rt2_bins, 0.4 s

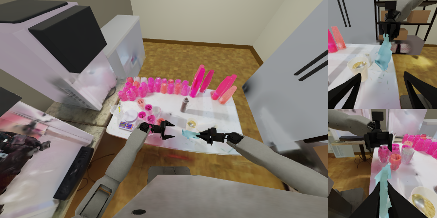R 364 -172 247, 20 94 -27, 98 -20 0, 11. L 395 -4 234, -6 -99 -14, -100 6 1, 81. Base. Head 0 58. Camera 158 61 916, 53 1 -85, 1 -100 0

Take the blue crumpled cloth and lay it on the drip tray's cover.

0 141 123 145 124 127 158 237 128 128 128 128 128 128 25 128 128 128 128 128
